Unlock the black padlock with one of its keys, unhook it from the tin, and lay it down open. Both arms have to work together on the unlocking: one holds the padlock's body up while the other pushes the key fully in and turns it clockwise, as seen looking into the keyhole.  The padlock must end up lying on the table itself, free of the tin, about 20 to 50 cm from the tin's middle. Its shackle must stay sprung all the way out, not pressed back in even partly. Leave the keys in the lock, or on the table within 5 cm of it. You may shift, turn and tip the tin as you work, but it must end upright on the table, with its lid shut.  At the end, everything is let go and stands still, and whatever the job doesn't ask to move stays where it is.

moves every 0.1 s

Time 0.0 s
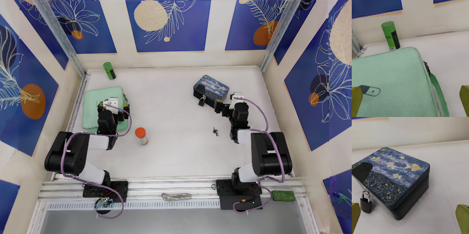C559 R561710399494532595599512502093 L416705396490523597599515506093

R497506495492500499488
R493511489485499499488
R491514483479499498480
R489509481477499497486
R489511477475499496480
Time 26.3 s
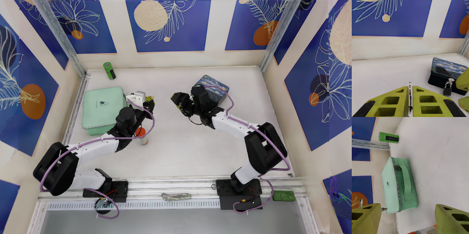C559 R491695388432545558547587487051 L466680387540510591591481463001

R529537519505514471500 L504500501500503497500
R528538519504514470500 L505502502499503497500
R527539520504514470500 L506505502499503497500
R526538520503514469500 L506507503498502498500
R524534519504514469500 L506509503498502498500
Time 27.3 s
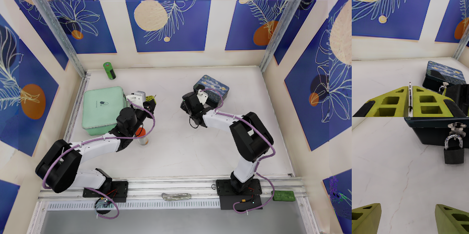C559 R513718399490566575585545472051 L468679387542507591589476461001

R530526515504513469500 L503510503497502499500
R521518512503510476500 L502509503497502499500
R519514511503510478500 L502509503498502499500
R517512510504509479500 L503509503498502499500
R516514509503509479500 L503509502498502499500
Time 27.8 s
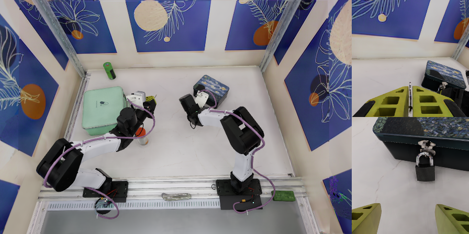C559 R522726403516563576590522463051 L468680388542507590588474461001

R513514506502507482500 L503508502
R510511506502506484500 L503507502
R508508506503506486500 L503507502
R508508506503506486500 L503508502
R507510505502505486500 L503507502
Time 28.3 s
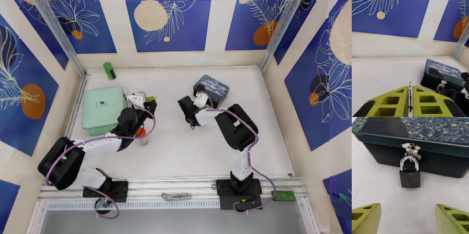C559 R526729404527560575590511458051 L469682388543508590588473460001

R507509505502505487500 L502504502
R506509505503505487500 L501502501499501499500
R505507505503505488500
R503506504503504490500
R500503504503503493500
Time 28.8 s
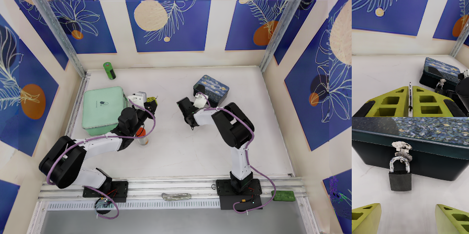C559 R529732405536557574589503455051 L469683388544509589587472459001

R498502504503502494500
R498502504503502494500
R498502504503502495500
R498502503502502496500
R500501501502501497500
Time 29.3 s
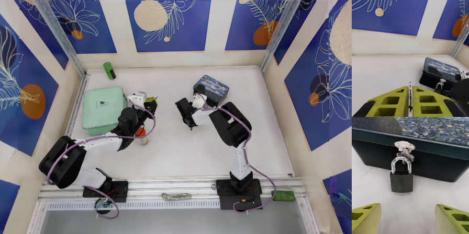C559 R529732405538554574589500454051 L469683388545509589587472459001

hold
hold
hold
R500502499
R500503499
R500503499
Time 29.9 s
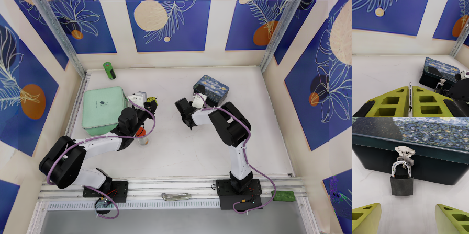C559 R529732406540553575589499454051 L469683388544509589587472459001

R500502499
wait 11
R501506508498499501500
R503511516496497502500
R503510517497497502500
R503508521498498503500
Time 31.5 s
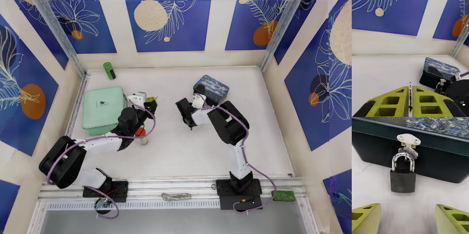C559 R529736407538556574590496456051 L469683388544509589587472459001

R503503522500498503500
R501502523501498504500
R501501519501499503500
R501501517501499503500
R501500517502500503500
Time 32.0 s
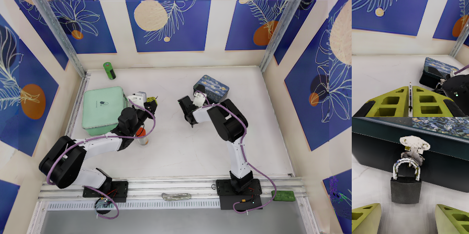C559 R530738411536558573591496458051 L469683388544509589587472459001

R502500517502500503500
R503501517502501502500
R504500517502501502500
R503499515503501502500
R502497512503501503500
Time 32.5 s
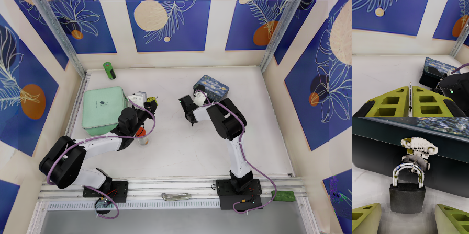C559 R531741414536558573591496459051 L469683388544509589587472459001

R501496511503501503500
R501496510502501503500
R502496509502501502500
R502496509502501502500
R502496508
